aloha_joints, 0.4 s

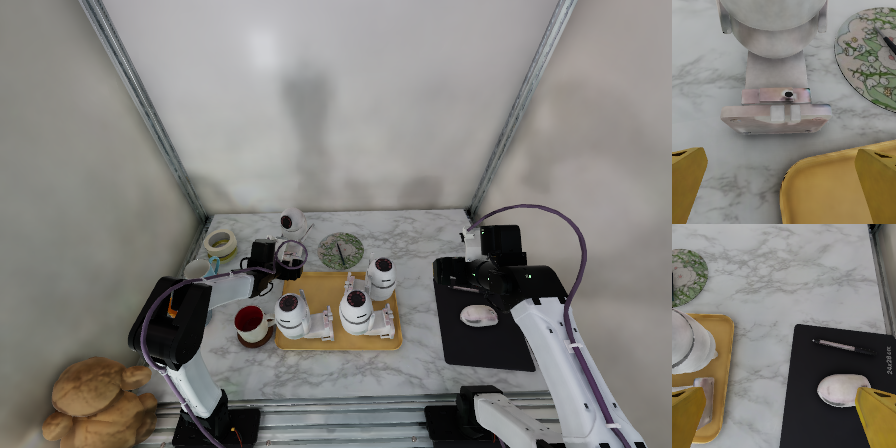R joints 2 59 67 -56 0 -1, 281 -302 258, 65 1 -76, 2 -100 1, 93. L joints -14 101 52 8 -1 -2, 444 186 76, 72 -18 -66, -22 -98 3, 92. Camera -116 -2 841, 69 1 -72, -1 -100 -2
[-0.246, 1.771, 0.906, 0.145, -0.020, -0.032, 0.99, 0.029, 1.033, 1.164, -0.985, 0.001, -0.016, 1.00]

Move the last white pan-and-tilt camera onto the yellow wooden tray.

[-0.250, 1.787, 0.888, 0.177, -0.055, -0.039, 1.00, 0.029, 1.033, 1.164, -0.985, 0.001, -0.016, 1.00]
